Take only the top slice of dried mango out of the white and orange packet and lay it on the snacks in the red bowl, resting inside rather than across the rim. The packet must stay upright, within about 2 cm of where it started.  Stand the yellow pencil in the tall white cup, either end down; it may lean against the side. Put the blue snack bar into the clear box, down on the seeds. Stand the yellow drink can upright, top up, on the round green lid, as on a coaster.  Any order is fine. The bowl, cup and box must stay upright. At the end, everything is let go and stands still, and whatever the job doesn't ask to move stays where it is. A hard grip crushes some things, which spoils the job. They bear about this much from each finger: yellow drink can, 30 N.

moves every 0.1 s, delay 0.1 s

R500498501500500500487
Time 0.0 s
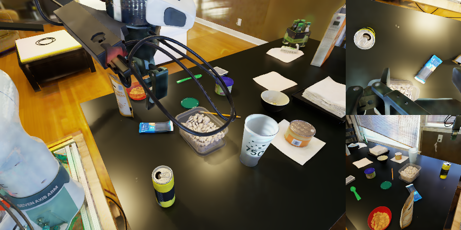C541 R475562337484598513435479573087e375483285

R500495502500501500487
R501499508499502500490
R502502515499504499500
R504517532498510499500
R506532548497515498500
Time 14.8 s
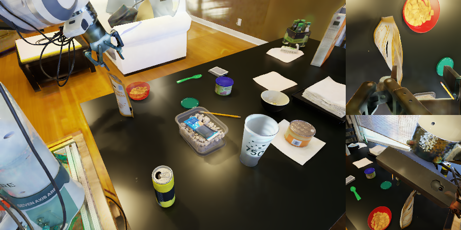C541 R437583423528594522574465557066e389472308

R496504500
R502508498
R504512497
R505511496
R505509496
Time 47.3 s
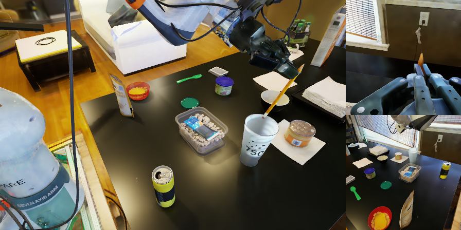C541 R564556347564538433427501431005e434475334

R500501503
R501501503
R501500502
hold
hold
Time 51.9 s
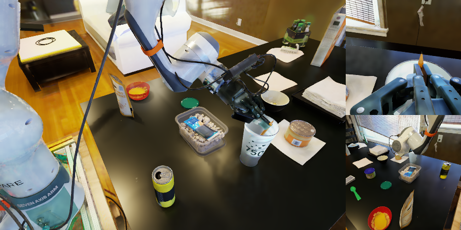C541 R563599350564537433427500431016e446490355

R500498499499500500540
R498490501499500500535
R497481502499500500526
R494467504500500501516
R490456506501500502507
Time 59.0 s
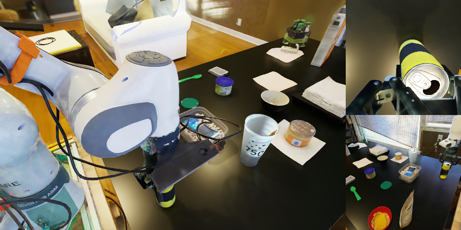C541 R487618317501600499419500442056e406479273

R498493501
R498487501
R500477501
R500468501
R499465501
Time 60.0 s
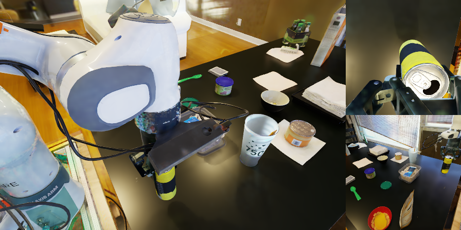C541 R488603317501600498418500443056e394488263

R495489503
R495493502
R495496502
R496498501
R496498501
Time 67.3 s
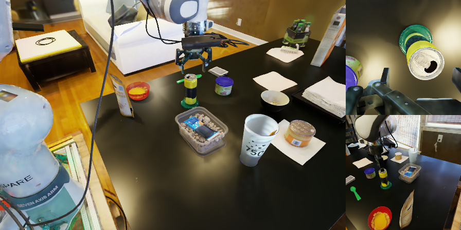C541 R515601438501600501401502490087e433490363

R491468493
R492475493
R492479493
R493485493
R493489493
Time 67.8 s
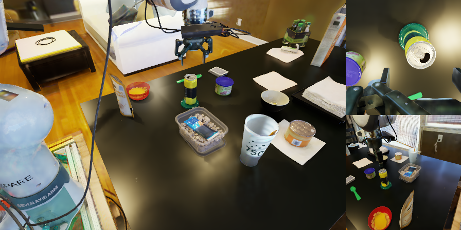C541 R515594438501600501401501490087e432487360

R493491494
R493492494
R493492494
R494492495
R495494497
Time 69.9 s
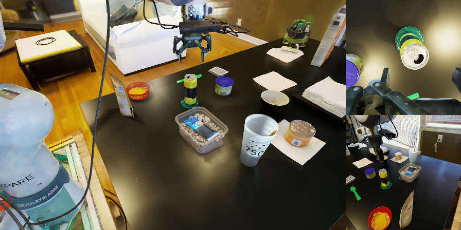C541 R513591436500600500400500491087e431486358

hold
hold
hold
hold
hold
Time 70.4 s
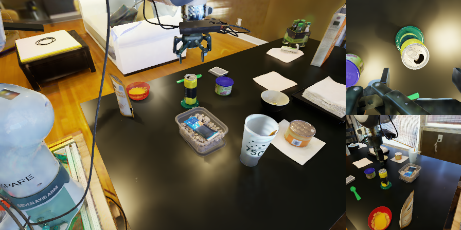C541 R513591436500600500400500491087e430486358

done
